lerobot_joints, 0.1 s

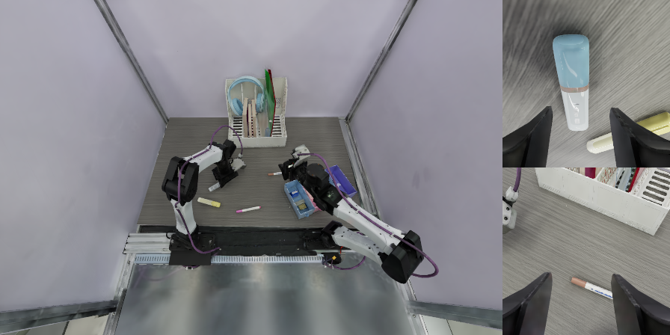R joints 39 51 34 5 9 2, 279 -116 237, 85 48 -20, 49 -87 0, 49. L joints -24 111 76 -57 0 33, 292 195 39, -4 1 -100, -84 -54 3, 46. Camera -167 10 966, 50 2 -86, 0 -100 -3
{"right_j1.pos": 38.8, "right_j2.pos": 50.6, "right_j3.pos": 34.4, "right_j4.pos": 5.1, "right_j5.pos": 9.2, "right_j6.pos": 1.8, "right_grip.pos": 56, "left_j1.pos": -23.8, "left_j2.pos": 110.7, "left_j3.pos": 76.1, "left_j4.pos": -57.2, "left_j5.pos": 0.1, "left_j6.pos": 32.9, "left_grip.pos": 52}

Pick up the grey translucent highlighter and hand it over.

{"right_j1.pos": 38.8, "right_j2.pos": 50.6, "right_j3.pos": 34.4, "right_j4.pos": 5.1, "right_j5.pos": 9.2, "right_j6.pos": 1.8, "right_grip.pos": 56, "left_j1.pos": -23.4, "left_j2.pos": 111.2, "left_j3.pos": 74.8, "left_j4.pos": -54.1, "left_j5.pos": 0.1, "left_j6.pos": 32.8, "left_grip.pos": 52}
